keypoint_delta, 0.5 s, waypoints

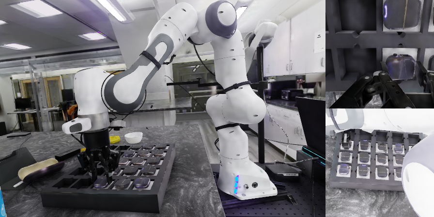R -216 282 535, 0 100 0, 98 0 -18, 44. Camera 349, -1 13 99, 100 8 0

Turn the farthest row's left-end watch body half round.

R501481503488501502512501497
